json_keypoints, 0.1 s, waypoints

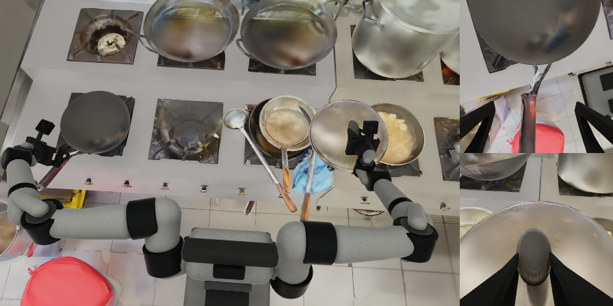R 460 -426 241, 88 7 -47, 7 -100 -1, 33. L 332 640 219, 37 -10 -92, -29 -96 -1, 89. Camera -31 0 1286, 34 2 -94, 5 -100 0
{"right": {"points": [354.5, -433.7, 297.0, 458.1, -399.2, 240.6, 462.1, -451.9, 240.4]}, "left": {"points": [287.6, 651.8, 329.6, 316.2, 587.7, 218.0, 347.7, 692.4, 219.5]}}

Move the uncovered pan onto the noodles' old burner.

{"right": {"points": [355.2, -441.3, 292.9, 460.3, -425.1, 236.4, 461.5, -445.0, 236.6]}, "left": {"points": [288.0, 657.2, 325.8, 315.6, 593.4, 213.6, 345.4, 699.3, 214.6]}}
